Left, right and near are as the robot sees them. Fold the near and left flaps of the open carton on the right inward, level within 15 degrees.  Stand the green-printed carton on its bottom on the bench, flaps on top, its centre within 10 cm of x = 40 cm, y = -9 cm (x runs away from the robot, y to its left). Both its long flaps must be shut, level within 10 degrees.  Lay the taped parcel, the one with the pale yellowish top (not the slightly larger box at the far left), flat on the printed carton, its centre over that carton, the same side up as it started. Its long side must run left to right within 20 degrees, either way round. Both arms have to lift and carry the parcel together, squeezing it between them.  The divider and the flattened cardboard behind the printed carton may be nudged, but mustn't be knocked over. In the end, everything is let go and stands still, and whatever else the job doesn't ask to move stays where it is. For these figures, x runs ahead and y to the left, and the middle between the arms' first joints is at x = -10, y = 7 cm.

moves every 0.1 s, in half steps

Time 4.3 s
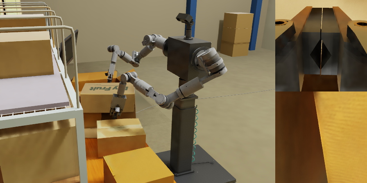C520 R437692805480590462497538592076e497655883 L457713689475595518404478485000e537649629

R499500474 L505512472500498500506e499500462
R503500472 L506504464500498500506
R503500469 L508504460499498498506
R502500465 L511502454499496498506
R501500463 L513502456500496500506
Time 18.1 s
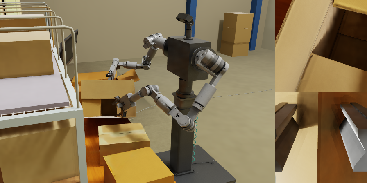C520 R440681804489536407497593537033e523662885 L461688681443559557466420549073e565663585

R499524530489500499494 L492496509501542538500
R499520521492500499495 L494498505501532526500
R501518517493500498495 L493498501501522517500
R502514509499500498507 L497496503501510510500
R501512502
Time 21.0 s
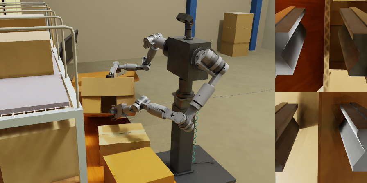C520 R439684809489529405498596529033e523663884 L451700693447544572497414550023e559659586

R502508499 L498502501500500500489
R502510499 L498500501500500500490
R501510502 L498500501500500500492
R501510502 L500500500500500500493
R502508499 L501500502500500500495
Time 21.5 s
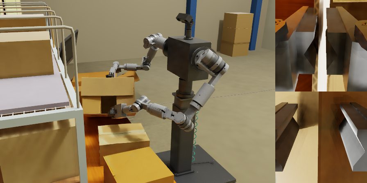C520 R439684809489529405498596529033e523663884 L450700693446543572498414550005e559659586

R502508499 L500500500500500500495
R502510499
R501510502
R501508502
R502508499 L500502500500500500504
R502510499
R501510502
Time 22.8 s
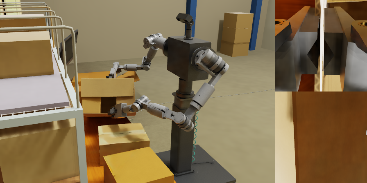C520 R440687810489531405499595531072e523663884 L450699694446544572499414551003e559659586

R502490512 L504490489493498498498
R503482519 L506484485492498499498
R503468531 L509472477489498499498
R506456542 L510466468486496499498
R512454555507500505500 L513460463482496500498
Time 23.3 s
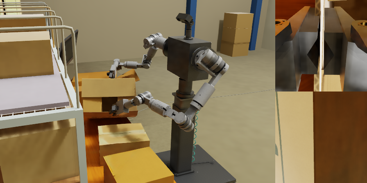C520 R441679818489532406499595532073e524659889 L454694688447552566496420560003e559658583

R518456563513500510500 L514452460480496498498
R526462575523500512500 L512450459480494498498
R532468582530500514500 L511450460479494499498
R538472586533502517500 L510450465479494499498
R540474586534502519500 L508448470482494500498e470474502
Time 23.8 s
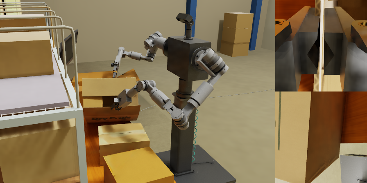C520 R449669839483551416486584553073e535646902 L458682679445565553493433574003e553650580

R539474587534502519500 L508446475482496500498e462470508
R540474589533502517500 L508446478480494498498
R540476589533502517500 L506444482480494498498
R542478588534502516500 L504446483483494498498
R542478588531502516500 L504452483487494500498
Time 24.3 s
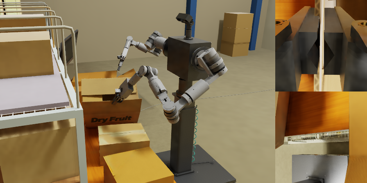C520 R459662862471570434475561576073e550634908 L460669673445574539488447584003e543641582

R540478589531502516500 L504456483490496501498
R541480590531502516500 L503464482493496501498
R543480589528502515500 L500466482496496501498e486488509
R543480589528502515500 L502470483497496500498e491494510
R542482588528502515500 L503472485497496500498
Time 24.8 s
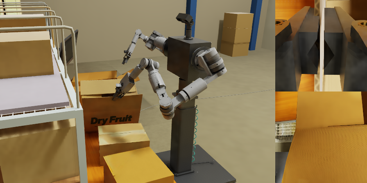C520 R470657885459580456468533589073e566627907 L461661669445576533485452586003e538635584

R543482589528504515500 L500476487498496501498
R543482589528504515500 L498476491498496501498
R543482589527502514500 L497478503
R543482589527502514500 L495480509500496500498
R532486567520504512500 L493482516
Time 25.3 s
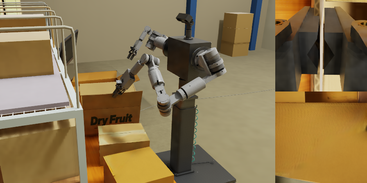C520 R480652908447582477467505594073e578626902 L461656669444577531483453586003e535632586

R524492545514504507500 L493484519
R512496521505500503500 L492486522e487504531
R502498506 L492488522e488504533
L493490526
L492490528
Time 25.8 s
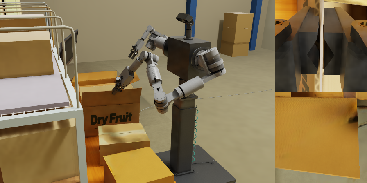C520 R483651913445581481468500595073e581626900 L460653676444577532483452586003e531631593

L492490528
L492492528
L492494528
L492496525
L492496525
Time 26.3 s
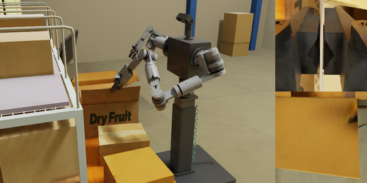C520 R483651913445581481468500595073e581626900 L458652682444577531483453587003e528629599

L494496524
L496498514e498508520
L498498504e502510512
hold
hold
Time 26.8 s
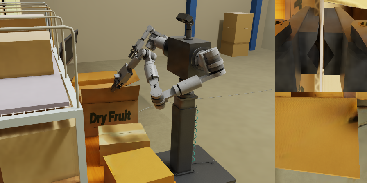C520 R483651913445581481468500595073e582625900 L458651685444577531483453587003e527629602

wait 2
Re520478496
Re539454494
Re543442493
Re543438493
Re544428490
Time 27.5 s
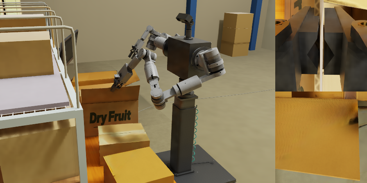C520 R482651912445581481467500594073e588616899 L457651685444577531483453587003e527629602

Re545420488
Re542412488
Re538408486
R503502503e535404486
R503502503e530402486
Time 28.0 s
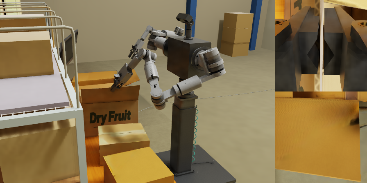C520 R482651912445581481466500594073e595600898 L457651685444577531483453587003e527629602

R504500505e524400485
R502500506e517412486
R502502506
R501502504
hold
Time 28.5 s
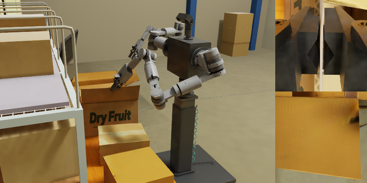C520 R483651912445582481467500594073e597590896 L457651685444577531483453587003e527629602

hold
hold
hold
hold
hold
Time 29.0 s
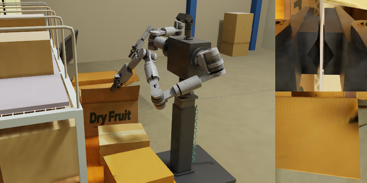C520 R483651912445582481467500595073e598587896 L457651685444577531483453587003e527629602

hold
hold
hold
R511518501 L492502506500498500540
R523536502 L487502513500498500540
R541568505500504500500 L487492531498500501540
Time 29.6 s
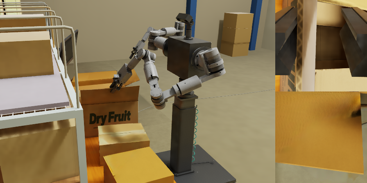C520 R486657913445582482467499594073e600590894 L456652687443577530482452586035e527629605

R553590508 L490484547498502501540
R560600507497504500500 L488476564500502500532
R558600507 L486476571500500500522
R544600503497504500500 L484482581500500500508
R530602498 L482488585
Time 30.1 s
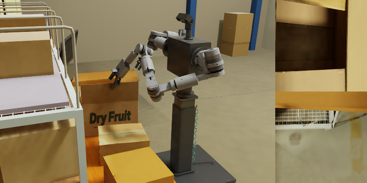C520 R499682915445582482470500595073e606606885 L452647704444577530481452586073e522623619

R495594491 L485502582
R469586484 L486514580
R453560482 L486524574
R451542481 L488530573
R460494486 L488540567e501484538
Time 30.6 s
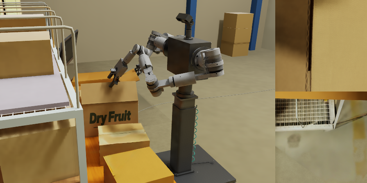C520 R491699911445582482471501596073e602617886 L448653724443577530481452586073e522620635

R470454489 L488548564e500484531
R475434492 L488552551
R475432492502498499500 L492554543
R470436489503496500500 L496552532
R463440487 L498550523e502500506
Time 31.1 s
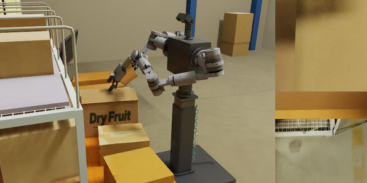C520 R483683908445581482470500595073e599609892 L445665736443576531482452586073e523620642

R449446483 L498546517e499494498
R438450479503498500500 L499544514
R426456473 L497528505
R416462471 L501516502
R409476469 L503498497e490478488
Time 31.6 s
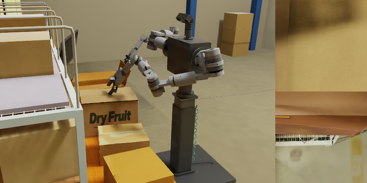C520 R464671902445581482469500595073e587601904 L445672738443576531482452586073e523620643

R408488467 L502486493e485466482
R407504466 L503466487
R407516466 L503454485
R411530468 L504450483
R413540468 L504450483
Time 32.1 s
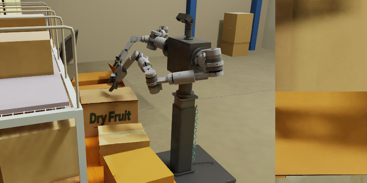C520 R441674894445582483469499595073e565601914 L446664735443577530482452586073e521613639

R422554472 L503462487e489460481
R429564474 L502474490e490462482
R442570478 L501486494
R452572480 L499494498
R466568487
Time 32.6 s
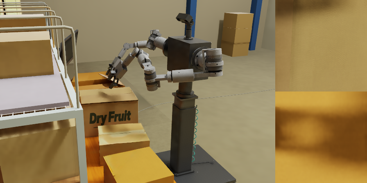C520 R425692888445582482469499595073e548609917 L447659734443576531482452586073e519607637

R477560491
R485544494 Le496480493
R491530495 Le495476491
R495514497
R499502498
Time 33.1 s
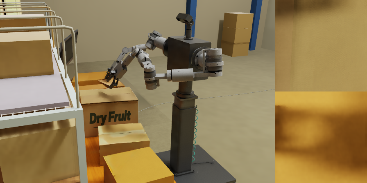C520 R423701887445582482469500595073e544615917 L447658733443576530482452586073e518604635

hold
hold
R496482493500498500500 L503502482497510503500
R493462488 L503500463493520504500
R485434466500496497500 L502502431485534504500
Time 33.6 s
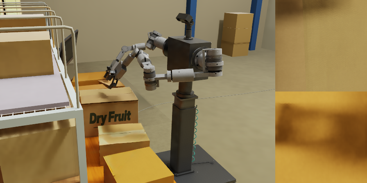C520 R421695884445582482468500595073e541612917 L447658728445576534494456590073e518604628

R480414444502494496500 L505502410480548507500
R467426413503490497500 L504502398481548508500
R461448394503490497500 L505500400482548507500
R458458381503490497500 L505502397481548505500
R456462378503488497500 L505502397481548505500
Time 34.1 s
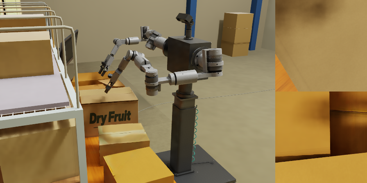C520 R412679859449583479462500592073e520598918 L449659703457580542541476588073e520601601

R454462377503488497500 L505504400481548505500e521498425
R456460375503490497500 L506506401481548505500e521502438
R458462374503490497500 L508512400481548505500
R459464376503488497500 L508516400481548505500
R468466373503488497500 L508520400481546505500
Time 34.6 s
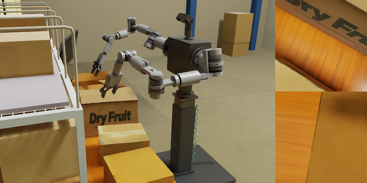C520 R401669826453585476454500589073e488577905 L451661677472586543579496561073e525600585

R475466370502490496500 L508524400481546505500
R489472368502490496500 L508530400478548505500
R501476367502490496500 L506534401478548505500e510512484
R518482368503488497500 L507540403481548505500e510518487
R528486368503490497500 L509546401481548505500
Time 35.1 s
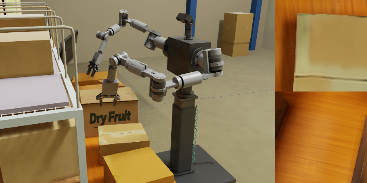C520 R400662792458587473447501585073e467559880 L453670650484592536598510516073e528602580

R543490373503490497500 L508548400480548507500
R555494376502490496500 L506550401480548507500
R565498381502490496500 L506552401480548507500
R573500385503490497500 L508552400480548507500
R578502388503490497500 L506552398480548507500
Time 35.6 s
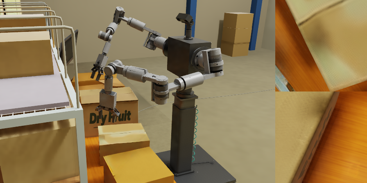C520 R416660760463588471441502581073e456552854 L454683624492597523593516466073e531604576

R580504389502490499500 L505552400480548507500e509524490
R580506389502492499500 L504540424483536504500e509522492
R580504389503492497500 L506530448488524502500
R580504389502490496500 L502514475496512501500
R580504389502490496500 L499504493
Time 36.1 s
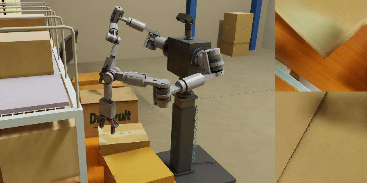C520 R437661731468590469435503576073e453550825 L455691610493599514581514442073e532607574

R581504391503492497500
R582504390502492499500
R582506390500492497500
R582506390502492496500
R584506394502492496500
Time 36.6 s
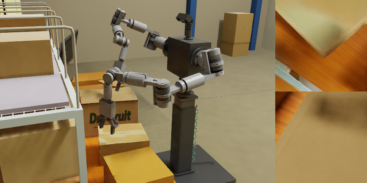C520 R458662702472591468430504572073e459553795 L455691609493599514581514443073e532607574

R585508396502492496500
R584520401503492497500
R588528409503490497500
R588540421502490496500
R587550433502490496500
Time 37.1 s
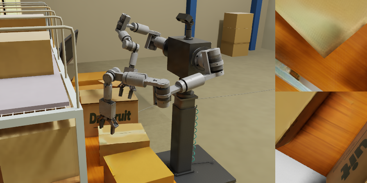C520 R480668678478592468425505566073e470562771 L455691609493599514581514443073e532607574

R586560444502488496500
R584566451502488496500
R582568455502490496500
R583570459502490496500
R565554469502492496500
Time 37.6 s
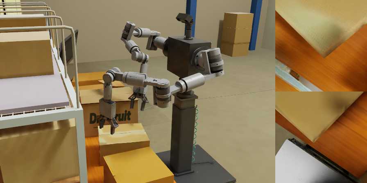C520 R498684666483593468420506560073e479574757 L455691609493599514581514443073e532607574

R545538479502494496500e518550477
R521520491e505532491
R506508501
hold
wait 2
R502520506 L492514494
